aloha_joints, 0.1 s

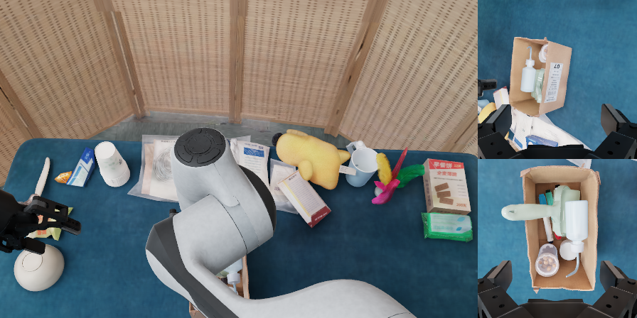R joints 18 -10 23 -127 4 118 -13, 369 85 309, 0 0 -100, 12 -99 0, 85. L joints -5 -39 34 -138 -11 91 141, 307 339 396, 0 -56 -83, -27 80 -54, 85. Camera 77 20 1126, 50 2 -87, 8 -100 2
[-0.083, -0.677, 0.590, -2.405, -0.198, 1.597, 2.465, 1.00, 0.318, -0.170, 0.397, -2.217, 0.078, 2.058, -0.235, 1.00]

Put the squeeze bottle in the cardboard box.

[-0.083, -0.677, 0.590, -2.405, -0.198, 1.597, 2.465, 1.00, 0.318, -0.171, 0.398, -2.210, 0.076, 2.054, -0.233, 1.00]
